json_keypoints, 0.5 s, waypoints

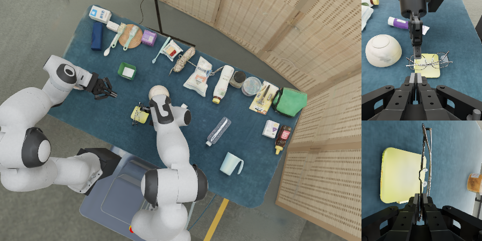R 420 132 52, -17 75 -64, -18 62 77, 4. L 405 281 164, 8 -75 -65, -99 -11 0, 1. Camera 341 -152 1405, 9 5 -99, 49 -87 0
{"right": {"points": [440.8, 42.0, 128.9, 422.1, 124.3, 42.8, 417.9, 139.1, 61.2]}, "left": {"points": [394.7, 371.1, 242.6, 393.9, 279.8, 164.1, 415.3, 282.1, 164.1]}}

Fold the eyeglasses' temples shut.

{"right": {"points": [441.5, 41.9, 119.5, 423.0, 125.3, 34.7, 419.5, 137.7, 50.0]}, "left": {"points": [395.9, 370.2, 242.0, 395.5, 279.0, 163.3, 415.4, 281.2, 163.2]}}
